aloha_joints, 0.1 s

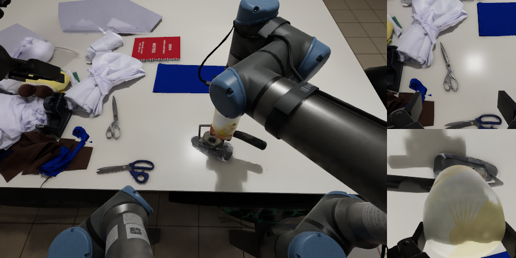R joints -51 -86 -105 -80 91 -123, 431 -120 261, -3 1 -100, 32 95 0, 83. L joints -45 -53 -110 -84 70 40, 375 362 444, 51 2 -86, -1 -100 -3, 87. Camera 68 -7 765, 47 2 -88, 2 -100 -1
[-0.791, -0.917, -1.921, -1.462, 1.224, 0.706, 1.00, -0.883, -1.500, -1.832, -1.403, 1.594, -2.150, 0.95]

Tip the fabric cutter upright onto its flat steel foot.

[-0.791, -0.917, -1.921, -1.462, 1.224, 0.706, 1.00, -0.877, -1.495, -1.837, -1.404, 1.595, -2.145, 0.49]
